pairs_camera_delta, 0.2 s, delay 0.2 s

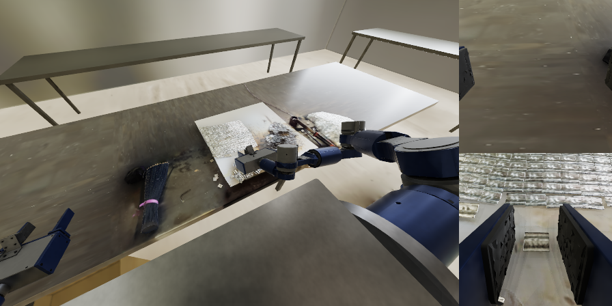R 65 2 714, -34 -20 92, 91 -31 27, 27. L -530 200 430, -40 -42 82, 91 -31 28, 86. Base. Head -25 50. Camera 594, 0 -65 -76

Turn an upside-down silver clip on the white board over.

R: position x=+0 y=+1 z=+2 grip=-1 | L: position x=+0 y=+0 z=+0 rotation rx=+0.0 ry=+0.0 rz=-0.1 | base forward=+0 left=+0 turn_left=+0.0 | head pan=+0.0 tilt=-0.2
